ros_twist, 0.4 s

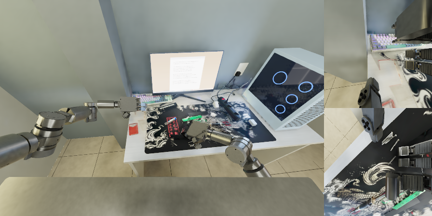R 397 -216 28, -12 -27 -96, -93 -30 20, 58, tips -60 -58 142, -73 -122 140, -51 -144 139, -5 -90 65. L 613 196 75, 38 22 -90, 57 -82 4, 89, tips -60 65 141, -78 163 130, -56 190 129, -11 105 33. Base. Camera 57 -1 686, 69 -1 -72, 0 -100 1

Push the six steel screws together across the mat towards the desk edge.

right_twist: {linear: {x: -0.009, y: 0.002, z: 0.002}, angular: {x: 0.01, y: 0.03, z: -0.01}}
right_gripper: {position: 0.061}
right_thumb: {thumb_x: 0.000, thumb_y: 0.000, thumb_z: 0.000}
right_index: {index_x: -0.002, index_y: -0.004, index_z: 0.002}
right_middle: {middle_x: 0.000, middle_y: 0.000, middle_z: 0.000}
right_ring: {ring_x: 0.000, ring_y: 0.000, ring_z: 0.000}
left_twist: {linear: {x: 0.000, y: 0.000, z: 0.000}, angular: {x: 0.00, y: 0.00, z: 0.00}}
left_gripper: {position: 0.091}
left_thumb: {thumb_x: 0.000, thumb_y: 0.000, thumb_z: 0.000}
left_index: {index_x: 0.000, index_y: 0.000, index_z: 0.000}
left_middle: {middle_x: 0.000, middle_y: 0.000, middle_z: 0.000}
left_ring: {ring_x: 0.000, ring_y: 0.000, ring_z: 0.000}
cmd_vel: {linear: {x: 0.000, y: 0.000}, angular: {z: 0.000}}
